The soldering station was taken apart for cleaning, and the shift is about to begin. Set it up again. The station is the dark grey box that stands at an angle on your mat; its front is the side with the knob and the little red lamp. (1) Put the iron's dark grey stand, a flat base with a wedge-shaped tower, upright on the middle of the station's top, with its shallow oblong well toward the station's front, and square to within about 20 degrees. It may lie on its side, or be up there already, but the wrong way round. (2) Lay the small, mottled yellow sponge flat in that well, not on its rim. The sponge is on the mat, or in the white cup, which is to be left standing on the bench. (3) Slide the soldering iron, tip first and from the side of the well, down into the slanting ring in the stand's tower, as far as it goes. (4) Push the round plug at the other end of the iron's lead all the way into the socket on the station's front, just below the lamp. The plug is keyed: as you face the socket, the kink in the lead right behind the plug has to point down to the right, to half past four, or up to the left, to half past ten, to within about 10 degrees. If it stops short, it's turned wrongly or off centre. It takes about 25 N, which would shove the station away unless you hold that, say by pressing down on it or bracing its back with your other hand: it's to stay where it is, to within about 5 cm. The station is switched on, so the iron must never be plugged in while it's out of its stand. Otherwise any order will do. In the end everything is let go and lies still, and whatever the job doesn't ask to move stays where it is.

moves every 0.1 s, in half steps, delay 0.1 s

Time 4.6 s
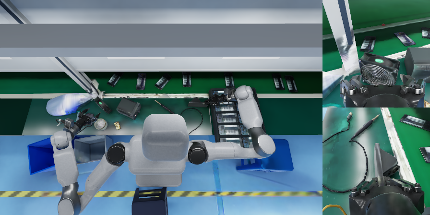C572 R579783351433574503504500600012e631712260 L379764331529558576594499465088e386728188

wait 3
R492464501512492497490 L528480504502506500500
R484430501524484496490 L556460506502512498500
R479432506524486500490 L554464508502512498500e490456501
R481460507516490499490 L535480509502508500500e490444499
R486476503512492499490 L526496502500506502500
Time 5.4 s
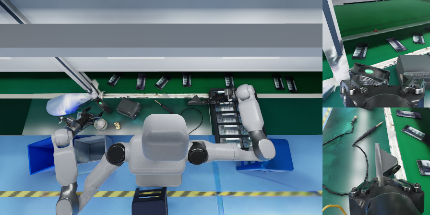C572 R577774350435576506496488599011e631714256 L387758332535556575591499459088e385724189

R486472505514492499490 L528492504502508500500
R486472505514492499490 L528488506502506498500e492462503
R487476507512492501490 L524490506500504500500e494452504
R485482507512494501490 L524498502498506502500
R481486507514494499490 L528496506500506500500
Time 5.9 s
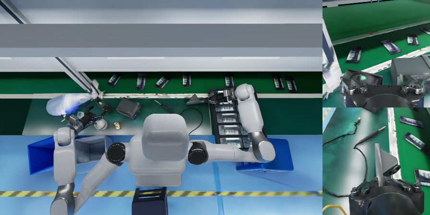C572 R573770351435576509488479597011e631715254 L393756333538556574589499455088e384716189

R478484504514492499490 L529494508502506498500e491474507
R478484504514492501490 L529494508502506500500e491470509
R479486506514492501490 L530498506500506500500
R484488505512494499490 L527496508
R483488507512494499490 L525496508500504500500
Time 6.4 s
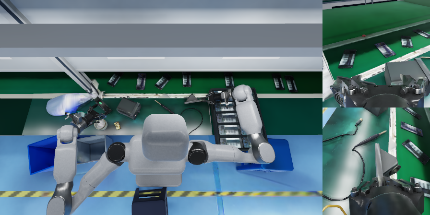C572 R568768351435575512482469593011e631716253 L400755335542554573587499451088e382712191

R479488506512492499490 L527498508500506500500
R478490504512492499490 L529496510502506500500
R477488506514492501490 L529496512502506498500e487490513
R477488506514492501490 L531498510502506498500e487488515
R482490505512494499490 L525502508
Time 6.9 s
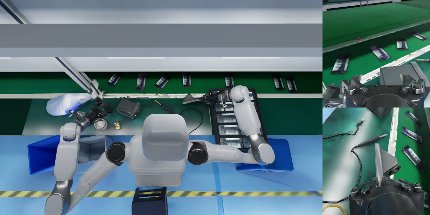C572 R564767352435575515475461589011e631716252 L407754338546553571585499447088e379712194

R480490504512494499490 L527498508500506500500
R477490506514494501490 L529498508500506500500
R478490504514492501490 L529498510502506500500
R478490502512492499490 L529498508502506498500
R478490504512492499490 L529498510500506498500
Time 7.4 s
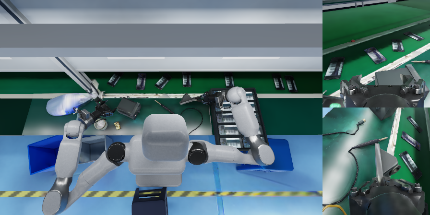C572 R559766352435574519470453583011e631717251 L413754340549553570582499443088e376711197

R480490504512494501490 L525498508
R480490504512494501490 L527498508502506500500
R480490504512492499490 L529496510502506500500
R478490504514492499490 L529498510502506498500
R475490506514492501490 L531498508502506498500
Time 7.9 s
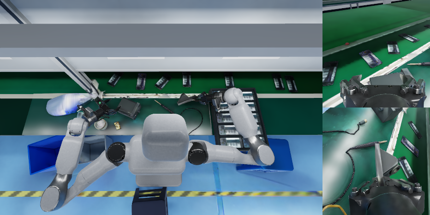C572 R554766352435573522464445575011e630718250 L420754342552552568580499440088e372712201

R476490504512492501490 L529498510500506498500
R482492505510494499490 L527498508
R480492502512492499490 L525498508502504500500
R478490504512492501490 L529498508502506500500
R476490504512492501490 L531498510502506500500
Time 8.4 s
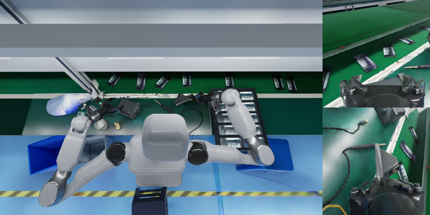C572 R549765353434571525459439567011e630718250 L426753345555551566577499436088e369712206

R476490504514492499490 L529498510502506498500
R476490502514492499490 L531498508500506498500
R478490502510494501490 L525498508
R480492504510494501490 L528498506500506500500
R478490504512492499490 L529498508502506500500
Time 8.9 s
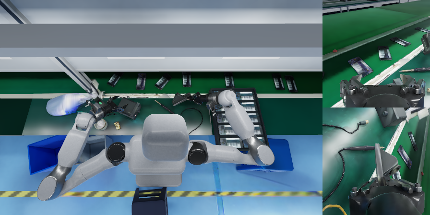C572 R543764354434569528454433557011e630718251 L434753347559550563574499433088e365712212

R476490502512492499490 L529498510502506500500
R476490504514492501490 L532498506500506498500
R476490504514490501490 L529498508500506498500
R480492502510492501490 L526498506
R480492502510494501490 L526498506500504500500
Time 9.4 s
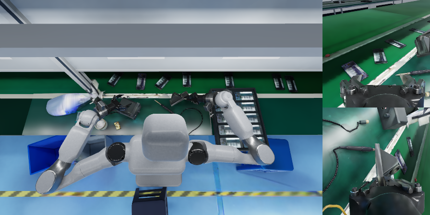C572 R538763354432567530450428548011e631717251 L440752349562549561571499430088e362713219

R478492502512492499490 L530498506500506500500
R474492500512492499490 L532498506500508500500
R474492502512492501490 L530498506500506500500
R476492502512492501490 L527498508500506500500
R480492500510492499490 L526498504
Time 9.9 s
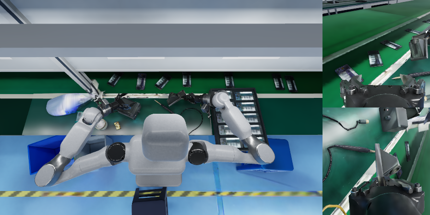C572 R533762355431565533446424536011e631716252 L448752351565549558567499426088e358713227

R480492500510492499490 L524496504498504502500
R478492502512492501490 L528496502498506502500
R476492502512492501490 L532494504498508502500
R476492500510492499490 L530496502498506502500
R476492500510492499490 L530494504500506502500
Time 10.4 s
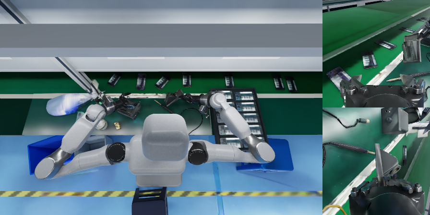C572 R528762355430563534443422526011e631715254 L454752352567552554564498423088e356713234

R478492502510494501490 L526496502498506502500
R478494502510494501490 L526496502498506502494
R478494502512492501490 L526496502498506502494
R478492502512492499490 L530496500496506504500
R478492502510492499490 L530494500496506504500
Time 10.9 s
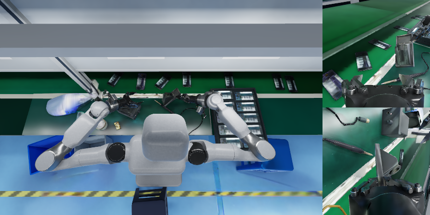C572 R523761355429560536441421514011e631714256 L461752352568554549560496420084e354713243

R476492502512492501490 L530492500498506502500
R480494502510494501490 L524496502498506502500
R480494502510494501490 L524496500496506504500
R478492504512492499490 L526494500496506504500
R478492502510492499490 L528494500498506502500
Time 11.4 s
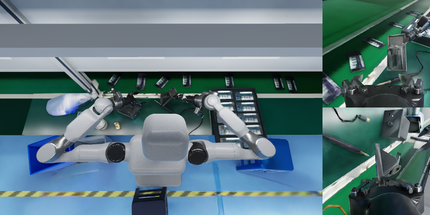C572 R518760356427558537439421503011e631712259 L468752351569558542555494417083e354712254

R478492502510494501490 L526496500496506502500
R482492503510494501490 L524496500496506504500
R482494501508494501490 L522494502
R486494503508496501490 L516498499498504504500
R486494503506496500490 L516500497496504504493
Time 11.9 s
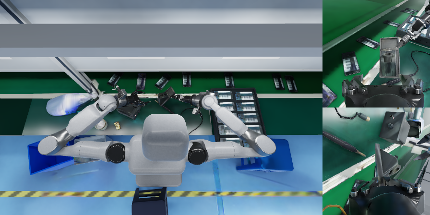C572 R513760356425555537438422493011e631710262 L475751351570561537552493415083e354710263

R486492503506496500490 L514498499496502502493
R488492503506496500490 L512498499498504502495
R490494503506498500490 L510500501
R490494503506498500490 L510500501498502502500
R490494501504496500490 L510500499
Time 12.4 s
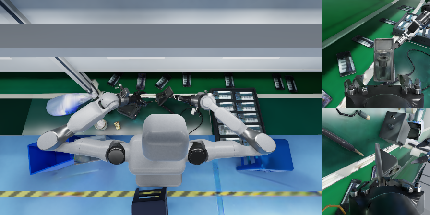C572 R510759356425554538438423486011e630709264 L479751350570563533549491413077e355705268

R490494501504496500490 L510498501498502502500
R492494503506498500490 L510500499
R494494506 L508500501498502502500
R492494501504498502490 L508500499
R492494503504496502490 L508498501498502502500
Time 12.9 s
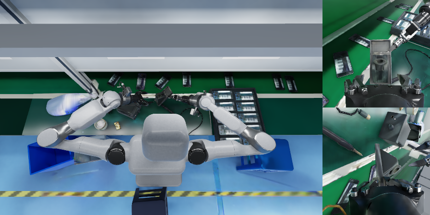C572 R509759356424553538438423483011e630708265 L481750350570564531548490413077e356702272

R492494503504498500490 L508500499e507470513
R494494506504498500490 L508500501498502502500e507468511
R492494503506498500490 L508500501
R492494503 L510498501500502502500
R494494504504498500490 L506500498
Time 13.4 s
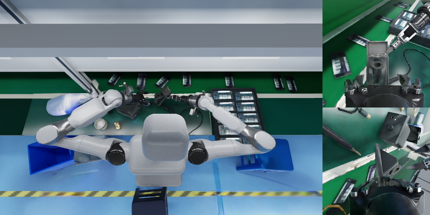C572 R507759356423552538438424479011e630707266 L483750350570566529547489412077e357697274

R496494502
R498494502 Le504484500
R498494502 Le504484500
R498494502
R498494504
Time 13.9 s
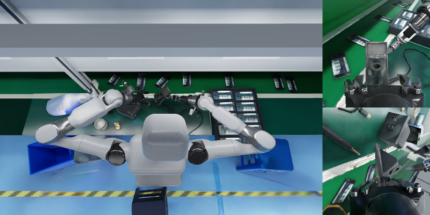C572 R506759356423552538438425478011e630707267 L484750350569566529546490412077e358695275

R500496502
R502498502
R502498504
hold
hold
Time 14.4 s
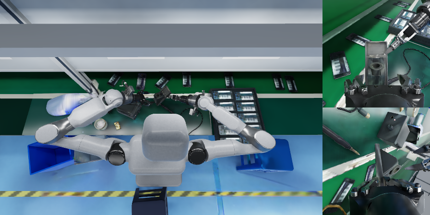C572 R506758356423551538438424477011e630707267 L484750350569566529546490412077e358695275

hold
hold
L505506508
L511514515
L511520519498500500500
L509520517e516468523
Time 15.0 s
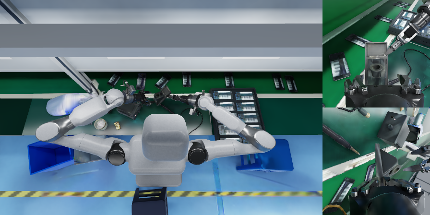C572 R506758356423551538438425477011e630707267 L485752351570566529546490412077e359693278

L505514514e515464515
L503512510498500502492
L507512511500500500492
L509512509500498500494
L508514507e515472513
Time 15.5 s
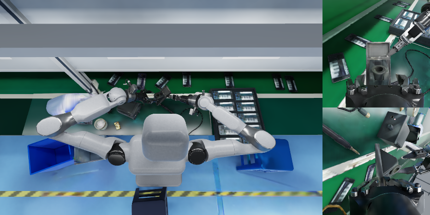C572 R506758356423551538438425477011e630707267 L488755354570566528546489412069e362687282

L508512505e517468511
L504512506
L504508506
L504506506500500500495
L504508504500500500495e511480509
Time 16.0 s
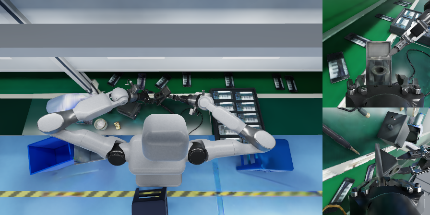C572 R506758356423551538438425477011e630707267 L490757355570566528546489412069e365683285

L504508504e515474509
L504508504
L504508506
L504508506
L506508504
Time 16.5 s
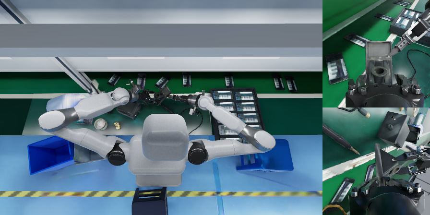C572 R506758356423551538438425477011e630707267 L492759356570566528546489412065e368679287

L506508504
L506508504e513484511
L506506506e513482509
L500504504500500502460
L498500504500500500460
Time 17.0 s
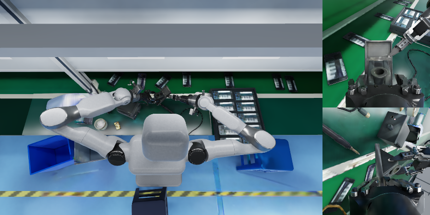C572 R506758356423551538438425477011e630707267 L493760356570566528546489412054e370677290

L500500502500500500460
L502500498500500500460
L502500498500500500460
L502500498500500500460
hold
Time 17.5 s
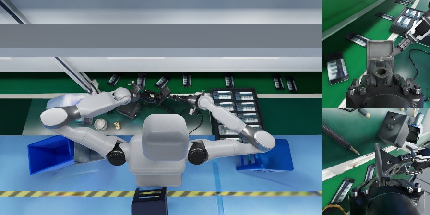C572 R506758357423551538438425477011e630707267 L493760357570566528546489412049e370677290

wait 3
R500500498500500500520
R500500498500500500520
R500502498498500500516
R500506498 L497496508
R502506498 L497496508
R502504498 L498496506
